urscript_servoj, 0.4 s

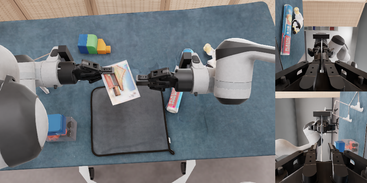R joints -78 54 74 -143 58 133 -100, 443 -30 225, 5 100 0, -1 0 -100, 23. L joints -19 26 30 -129 -87 74 18, 481 78 226, -1 -100 0, 1 0 100, 3. Camera 140 1 872, 38 -2 -93, -5 -100 0
servoj([-1.3558, 0.9343, 1.2922, -2.4957, 1.0067, 2.3155, -1.7498]) # right
rq_move(186) # right
servoj([-0.3249, 0.4584, 0.5306, -2.2580, -1.5243, 1.2971, 0.3158]) # left
rq_move(247) # left

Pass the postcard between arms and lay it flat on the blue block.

servoj([-1.3721, 0.6139, 1.2893, -2.4326, 0.7493, 2.2622, -1.3034]) # right
rq_move(26) # right
servoj([-0.1311, 0.4980, 0.6111, -2.2442, -1.2964, 1.1512, 0.4214]) # left
rq_move(254) # left
